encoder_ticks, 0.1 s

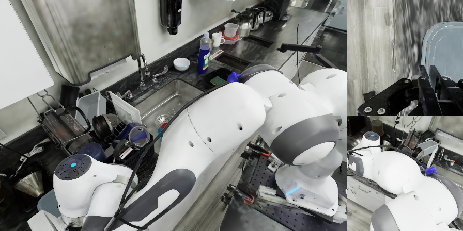R joints 49 48 -3 -82 16 142 136, 523 581 88, 5 26 -97, 98 -21 0, 6. Camera 219 557 784, 37 -59 -72, -84 -54 0
2601,2594,2017,1116,2230,3661,3597,6

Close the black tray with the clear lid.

2610,2570,2008,1093,2222,3648,3609,0
